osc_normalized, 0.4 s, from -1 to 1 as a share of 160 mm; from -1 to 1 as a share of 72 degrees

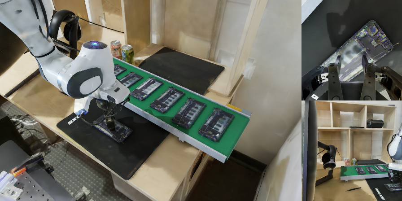R 452 -12 25, 0 0 -100, -67 -74 0, 46. Camera 102 -468 646, 60 44 -67, 59 -81 -1

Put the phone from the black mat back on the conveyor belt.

[-0.002, 0.000, -0.055, -0.001, 0.000, -0.502, -0.99]
